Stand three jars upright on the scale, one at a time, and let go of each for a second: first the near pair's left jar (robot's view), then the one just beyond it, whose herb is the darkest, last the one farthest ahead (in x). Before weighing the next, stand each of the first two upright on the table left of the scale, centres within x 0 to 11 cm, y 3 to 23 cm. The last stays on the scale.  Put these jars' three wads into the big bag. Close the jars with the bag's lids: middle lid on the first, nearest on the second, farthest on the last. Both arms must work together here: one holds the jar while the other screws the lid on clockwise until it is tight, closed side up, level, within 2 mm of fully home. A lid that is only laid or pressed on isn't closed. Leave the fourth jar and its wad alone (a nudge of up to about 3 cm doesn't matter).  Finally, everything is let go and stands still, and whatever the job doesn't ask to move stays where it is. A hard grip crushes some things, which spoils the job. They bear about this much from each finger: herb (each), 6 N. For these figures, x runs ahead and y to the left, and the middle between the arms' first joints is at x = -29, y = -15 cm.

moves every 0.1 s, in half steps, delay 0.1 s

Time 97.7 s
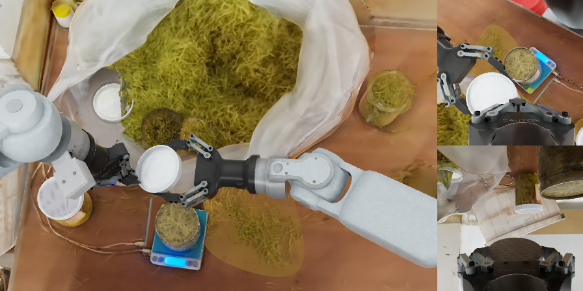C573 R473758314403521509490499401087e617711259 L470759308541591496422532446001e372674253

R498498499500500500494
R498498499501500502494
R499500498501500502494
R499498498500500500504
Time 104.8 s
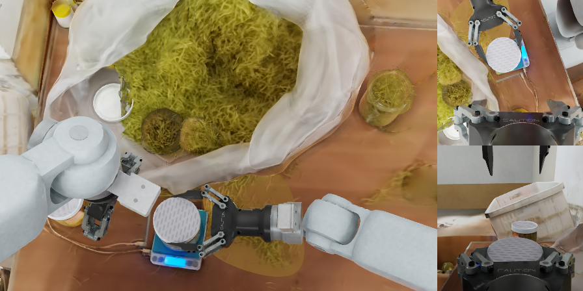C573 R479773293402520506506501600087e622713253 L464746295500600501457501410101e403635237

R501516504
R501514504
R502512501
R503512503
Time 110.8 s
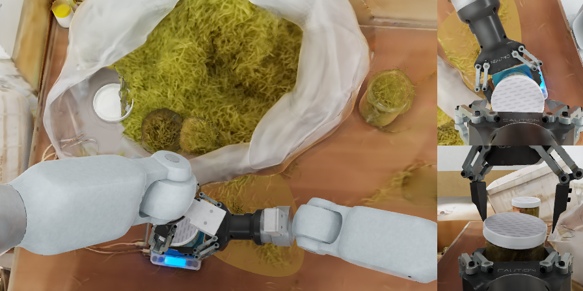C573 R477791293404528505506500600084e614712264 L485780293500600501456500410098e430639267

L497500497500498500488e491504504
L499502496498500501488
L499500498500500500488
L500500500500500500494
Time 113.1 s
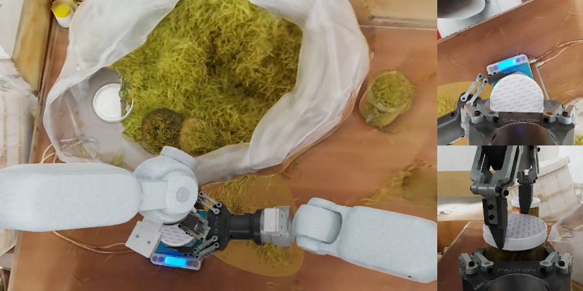C573 R477790293404528505506500600084e614712264 L485782293500600501409500541088e417650276

L498500501501520502500
L500500500500510500500
hold
hold
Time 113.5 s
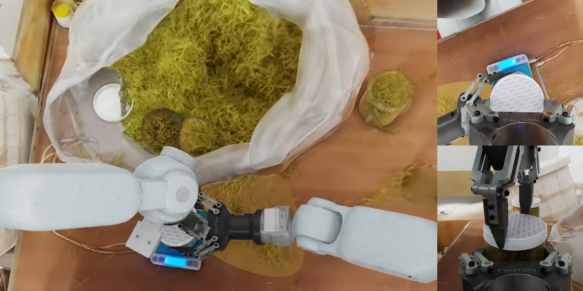C573 R477790293404528505506500600084e614712264 L485782293500600501411499545087e416651276

hold
hold
R500500500500502500518
R500500500500502500518
R500500500500500500516
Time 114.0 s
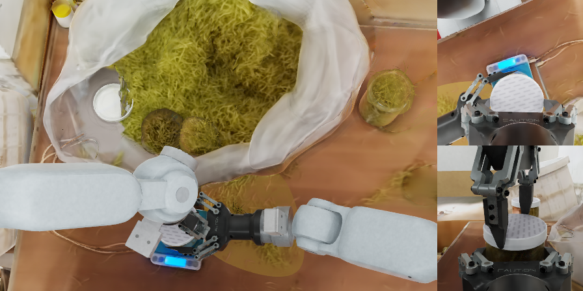C573 R477790293404528506506500600090e614712264 L485782294500600501411499545087e416651276

R502502501500500500506
hold
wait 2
R527498499
R553494499
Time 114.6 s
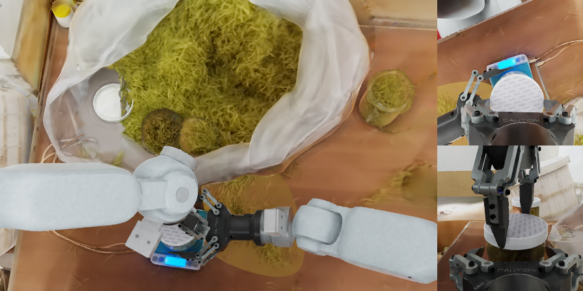C573 R478791293404528506506501600101e615712262 L485782294500600501411499545087e416651276

R566492499 L498482501500488500500
R565490498 L494464502500476500500
R567492497501506498500 L472470511502468501500
R568492501501510498500e542496423 L452486514502464501500
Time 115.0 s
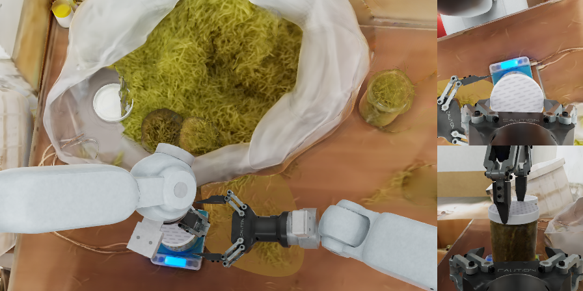C573 R492789293404528507507501600101e621709253 L484777293500600501406500534087e414649273

R565490498498514499500e542500413 L437498512500462500500e442510476
R566490501498518499500 L433500513500462500500e436518477
R566490499499522496500 L431502514498460501500
R568490501499526496500 L433500513498460501500
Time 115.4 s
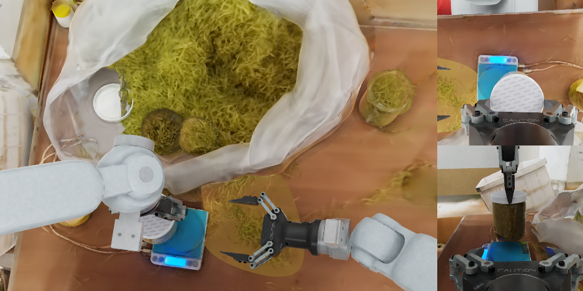C573 R506788293406530518519501598101e629708236 L472776296500600501400500507087e404649267

R538490496498516499500 L459500509501476502500
R539492498498518499500 L461502508501478502500
R556490502499524496500 L445502510500468500500
R543494499499518498500 L456502507500476500500
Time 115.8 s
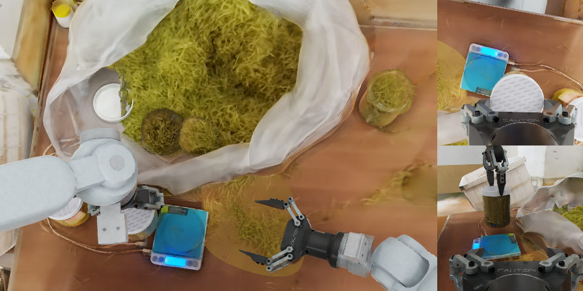C573 R518788294411533532534501594101e633708218 L462777299500600501401500485087e398651262

R540488502499518498500 L468510504500480500500
R557490504499524496500 L466520505501474502500
R544492503499520498500 L472518503499480502500e480520501
R542492504498518499500 L484526502498484501500e484522510
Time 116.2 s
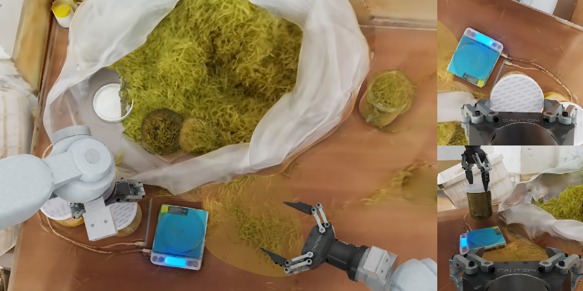C573 R529787295418536545548501587101e633709200 L454779300499600501405499468087e393653260

R558492508497524497500 L487536505500482500500
R548490508499520498500 L488530503500486500500
R544490511499520498500 L494518502
R558494516499524496500 L499514502
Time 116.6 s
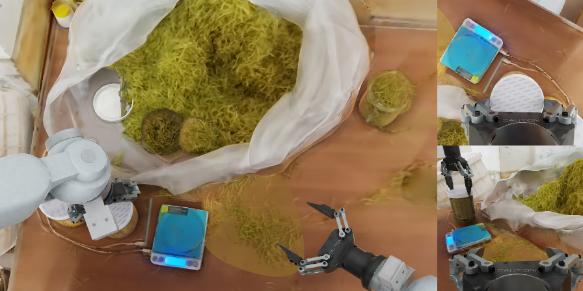C573 R539786296426538556561502579101e630711186 L452785300499600500409499459087e391656262

R544494511499518498500 L498510501
R541494514499518498500 L496504501
R555496521497526497500
R541498514498518499500
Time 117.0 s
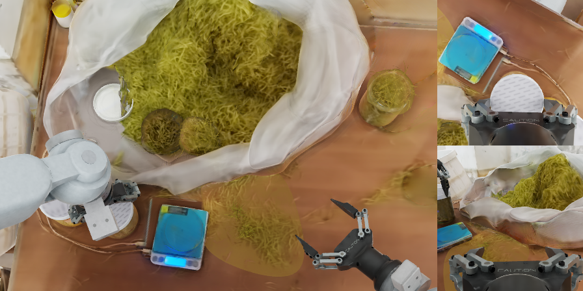C573 R551786299437541567573501568101e627712177 L452786300499600500409499459087e391657263

R537498517498516499500 L501500502500500500514
R556500527497524497500 L501500502500500500514
R542498520499518498500 L499500502500500500511
R537498522498516499500
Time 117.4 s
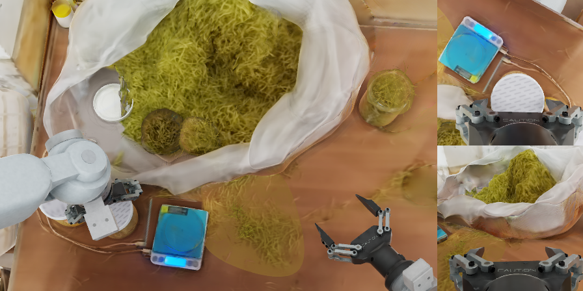C573 R561786303449543574583501556101e626712172 L452786301499600500409499459099e391657263

R550500533498522499500
R538498525499516498500
R538504527498516499500 L502474499500502500500
R551506538495522497500 L504448499499506498500
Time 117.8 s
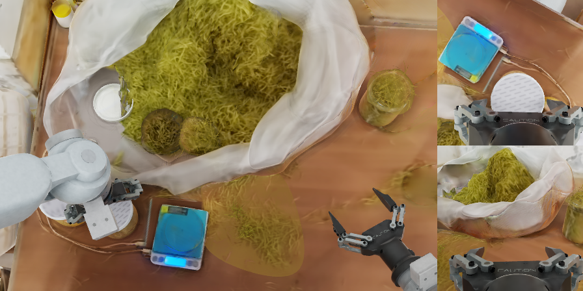C573 R569787309459545580589501545101e625713172 L452786300499600500409499459100e391657262

R539504529497516497500 L505454503
R537502532498516499500 L520458499502506499500
R550506541496522499500 L537452490500510500500
R542506537498518499500 L538456494502510499500e509488496
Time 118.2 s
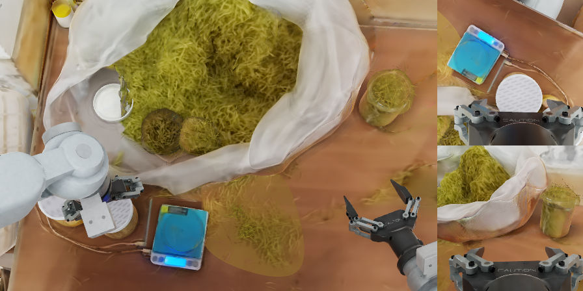C573 R579788316472548583595501531101e627713176 L454776300500600500407500463100e390654258

R542506535498516499500 L542462493502510499500e513490503
R550508541496520499500 L553460488500510500500
R547506539497520497500 L551462489500512500500
R535506540497516497500 L556470492502512499500
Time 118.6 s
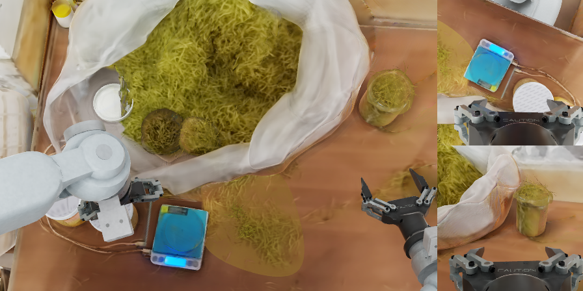C573 R589790323485550585599501517101e630713183 L464768297500600500405500470100e395650259

R528508542498512499500 L559476489502510499500
R523504542499510498500 L557482487500510500500
R516504523 L532490496
R503504520 L526494497500504500500
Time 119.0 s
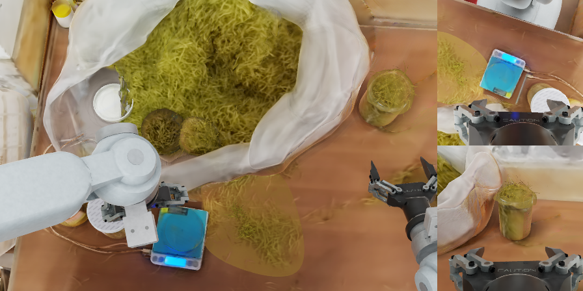C573 R595791331493552585600500508101e632711193 L474764295500600500403500476100e402646261

R500504523 L531496494500504500500
R498504523 L531496494502506499500e519500518
R501504518 L526496495e512504515
R502504514 L519496495
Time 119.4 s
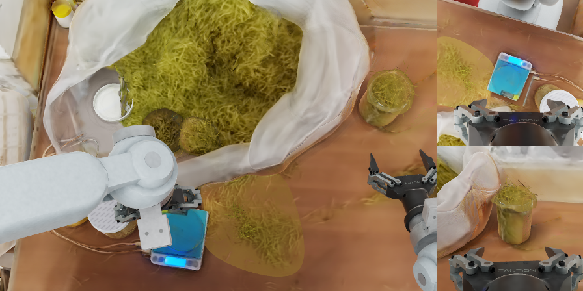C573 R595792335493552585600500508101e633709198 L480763294501600500402501479100e406646264

R501504510 L515496496501502502500
R500502508 L514496496
R498502509 L514498496500502500500
R501502510 L512498497
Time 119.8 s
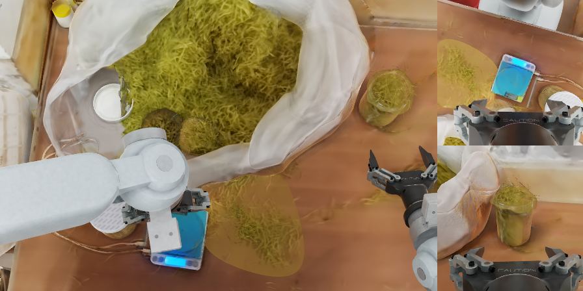C573 R595793337493552585600499508101e633709201 L483763294500600501402500480100e409645265

R500502508 L514498496500504500500
R500502506 L512498497
R499502502 L506498498
hold
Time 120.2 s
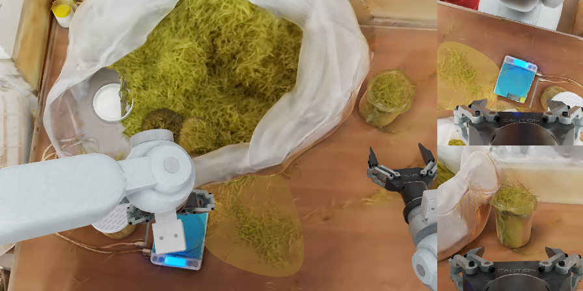C573 R595793338493552585600499508101e633708204 L485763293500600501402500482100e410645266

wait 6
R498504532504500501500
R495508561511500501500
R498508542506500500500
R503514534504502499500
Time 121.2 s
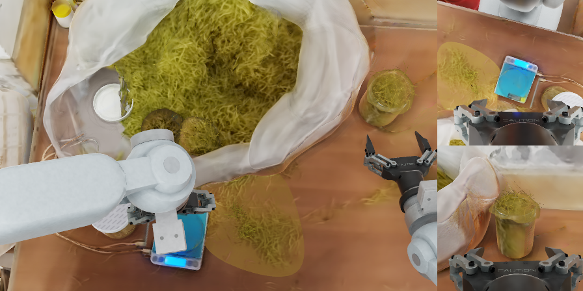C573 R594793345493548588600500508101e633707213 L485763293500600501402500482100e410645266

R501510551506502500500
R495508561
R500504558504500499500
R499500537
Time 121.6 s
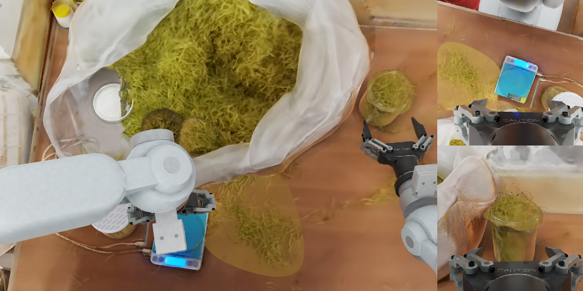C573 R593795355493545589600500507101e632706225 L485763293500600501402500482100e410645266

R501502529
R500502531
R496496534
R499498521
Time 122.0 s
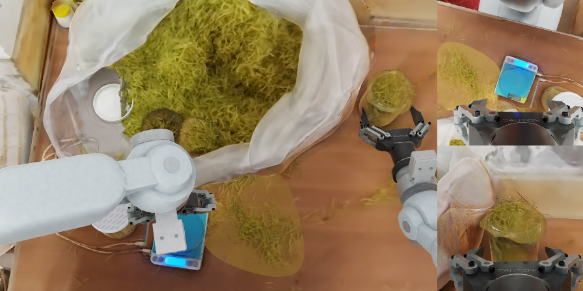C573 R593796362493544589600500507101e630706232 L485763293500600501402500482100e410645266

R500498516
R500500516
R498498517
R498498515
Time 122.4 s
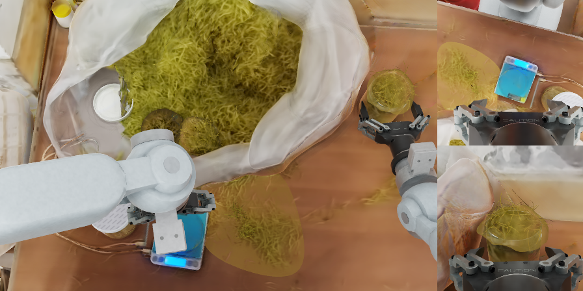C573 R593796365494544589600500507101e629706235 L485763293500600501402500482100e410645266

R497498513
R499498513
R499498513
R499498511
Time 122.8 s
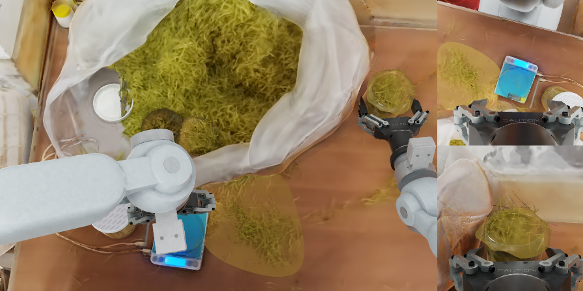C573 R593796368494544590600500507101e629706237 L485763293500600501402500482100e410645266

R498498507500500500492
R499500502500500500492
R500500500500500500484
R500498500500500500484
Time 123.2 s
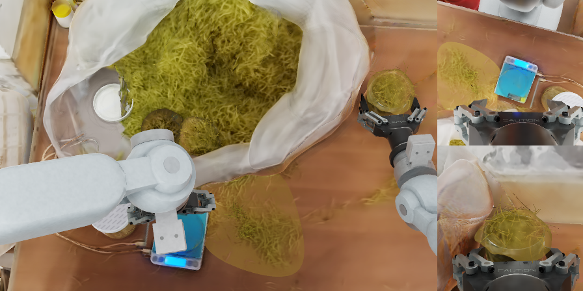C573 R592796369494544590600500507093e628706238 L485763293500600501402500482100e410645266

R501498502500500500484
R501498502500500500484
R500498500500500500492
R500498500500500500492
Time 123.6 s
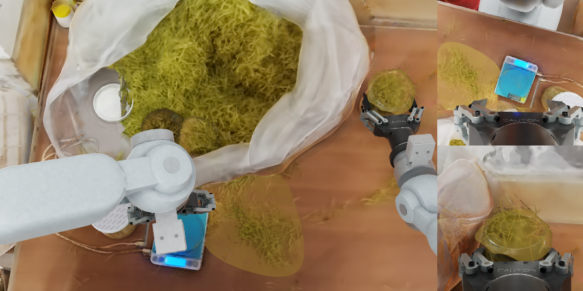C573 R593796369494544589600500507085e628706238 L485763293500600501402500482100e410645266

R500498500500500500492
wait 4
R500486492
R499474482
R502466460500496500490
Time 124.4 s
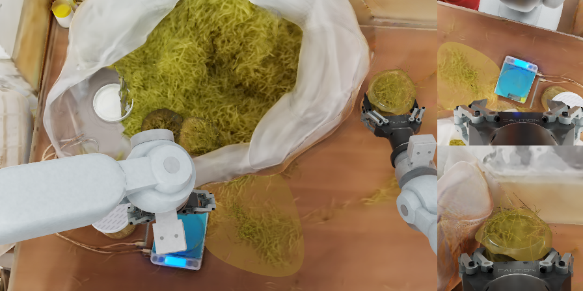C573 R593794368494544589600500507085e629705235 L485763293500600501402500482100e410645266

R501468442500492500490
R504480458
R491482459501494502490
R485476444500490500490
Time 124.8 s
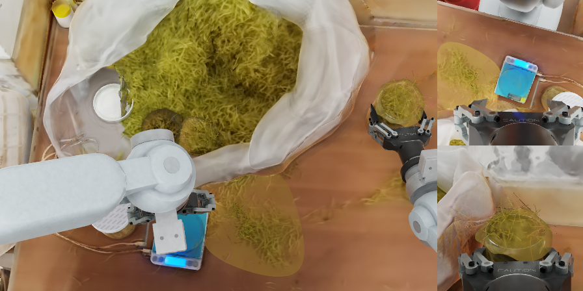C573 R593788359490544589599500511085e632705223 L485763293500600501402500482100e410645266

R493484448500494500490
R477486452501488502490
R465488443501482502490
R471490443500486500490
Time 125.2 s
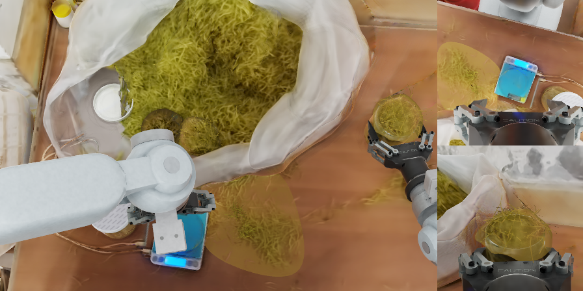C573 R590785348483544588598500519085e633706210 L485763293500600501402500482100e410645266

R461492446498484501490
R452492444501480502490
R454490442501480502490
R469496460500488500490
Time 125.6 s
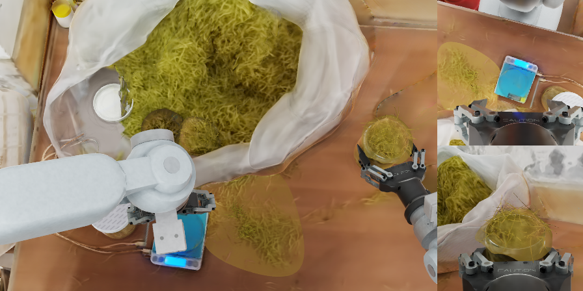C573 R582783336472544585595500532085e633710197 L485763293500600501402500482100e410645266

R470492462500488500490
R458492451500482500490
R456494443501480502490
R469496460501486502490
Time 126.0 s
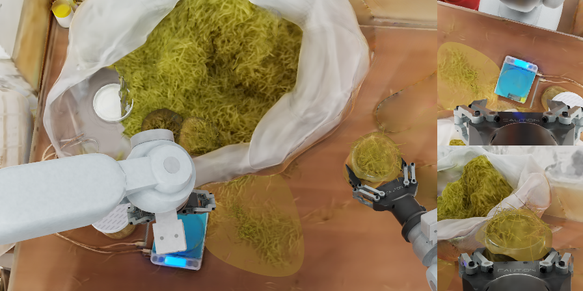C573 R575782327462544581591500543085e631712188 L485763293500600501402500482100e410645266

R470498462500486500490
R455496452500480500490
R449498445498480501490
R468498465498488501490
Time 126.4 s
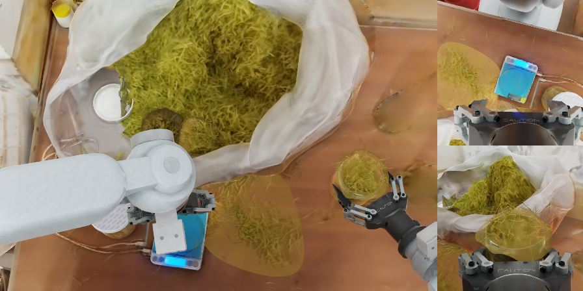C573 R567781318452544576584500554085e629714181 L485763293500600501402500482100e410645266

R465498468500486500490
R452500459500480500490
R444498452501478502490
R441498457500478500490
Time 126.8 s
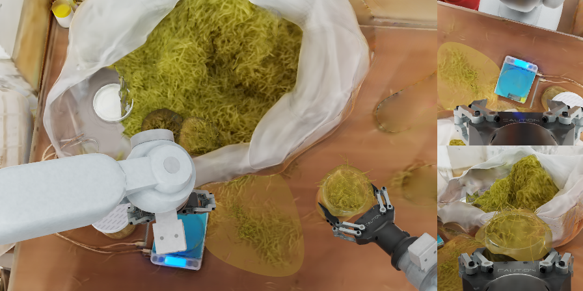C573 R558781310443544569577500564085e628714179 L485763293500600501402500482100e410645266

R438500460500478500490
R437498463500478500490
R435502465500476500490
R430502469501474502490
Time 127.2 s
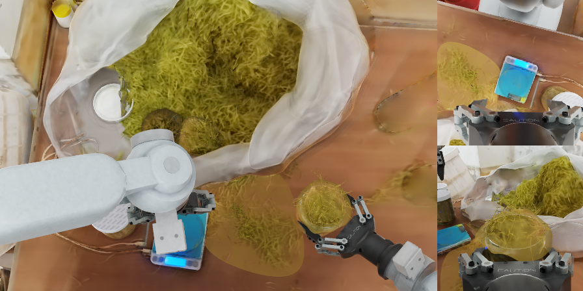C573 R547780302433544560566499575085e629713180 L485763293500600501402500482100e410645266

R435504471499478502490
R434506476498478501490
R428506477500476500490
R431506481500476500490
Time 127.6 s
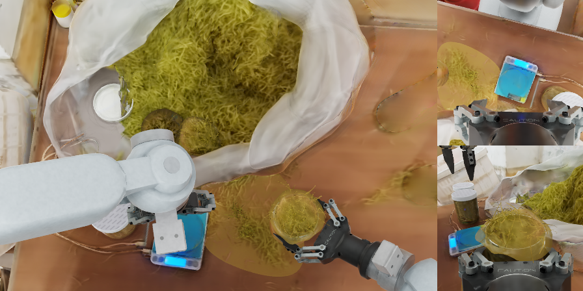C573 R533781297424544548553500585085e631711191 L485763293500600501402500482100e410645266

R431508483498478501490
R429508487498478501490
R431510489500476500490
R432510491500476500490
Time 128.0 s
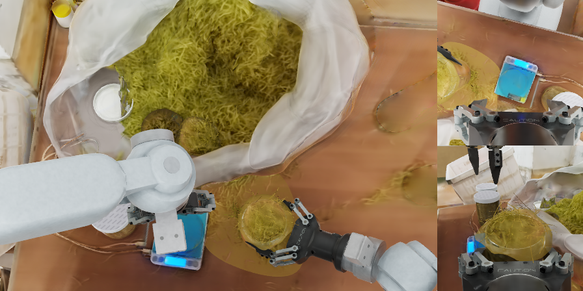C573 R518781294417544534538500592085e633707208 L485763293500600501402500482100e410645266

R432512493498478499490
R432510493500478500490
R433510495500478500490
R431512495500480500490
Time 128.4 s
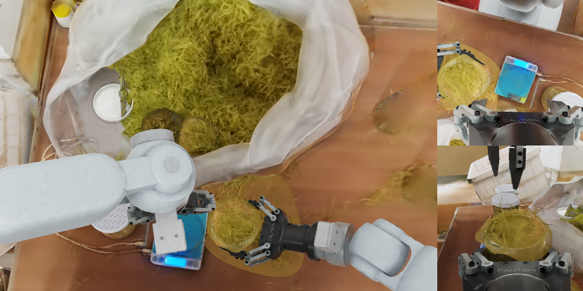C573 R504783292412544520522500598085e631705229 L485763293500600501402500482100e410645266

R435510498500482500490
R438514500500486500490
R442516507500490500490
R448516505498492501490
